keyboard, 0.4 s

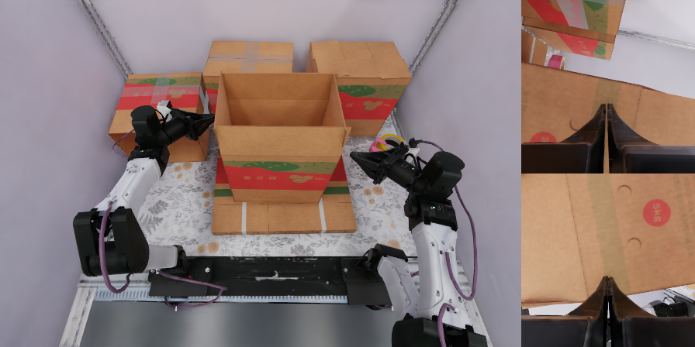R 240 542 358, -63 13 76, -1 98 -17, 0. L -159 550 506, 66 13 74, -1 -98 19, 0. Camera 855, -2 87 49, 100 2 0

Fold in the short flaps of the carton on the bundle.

R> a2 r24 w19 i1 q3 l2 L> d4 r14 s19 k2 e5 j1
